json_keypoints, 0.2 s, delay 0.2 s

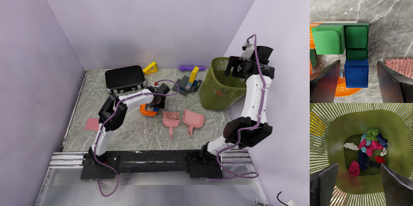R 400 -448 321, 79 -13 -60, -15 -99 1, 69. L 340 -28 45, 42 -6 -90, -13 -99 1, 60. Camera -122 7 858, 52 -3 -86, -2 -100 2
{"right": {"points": [305.9, -432.4, 393.3, 407.2, -403.7, 320.7, 393.7, -491.5, 321.3]}, "left": {"points": [288.9, -20.7, 153.0, 334.6, -67.7, 44.9, 344.7, 11.6, 44.2]}}

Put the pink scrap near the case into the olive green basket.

{"right": {"points": [309.1, -433.5, 387.3, 409.1, -404.6, 312.8, 394.8, -492.6, 312.8]}, "left": {"points": [288.5, -20.2, 152.9, 334.0, -66.3, 44.3, 343.6, 13.1, 44.1]}}
